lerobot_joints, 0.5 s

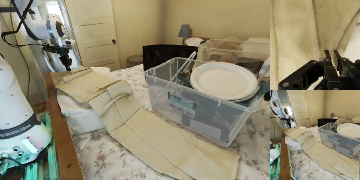R joints 22 19 41 -125 -16 136 54, 254 486 211, -1 -3 -100, -35 94 -2, 12. Camera 187 -546 560, 45 73 -52, 84 -54 -4
{"j1.pos": 22.1, "j2.pos": 18.9, "j3.pos": 40.9, "j4.pos": -124.7, "j5.pos": -15.6, "j6.pos": 135.9, "j7.pos": 53.6, "grip.pos": 13}

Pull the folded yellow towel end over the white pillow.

{"j1.pos": 27.4, "j2.pos": 26.1, "j3.pos": 37.7, "j4.pos": -117.9, "j5.pos": -20.7, "j6.pos": 136.8, "j7.pos": 58.6, "grip.pos": 0}
